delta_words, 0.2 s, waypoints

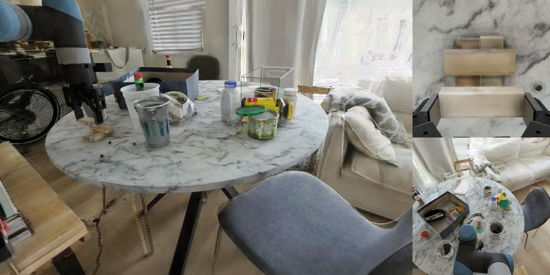R -359 209 559, -3 100 -9, 92 -1 -40, 71. Camera 273, -2 46 89, 100 5 0

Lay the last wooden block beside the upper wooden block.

R left 1 down 31 near 1 tipaway 0 close 40
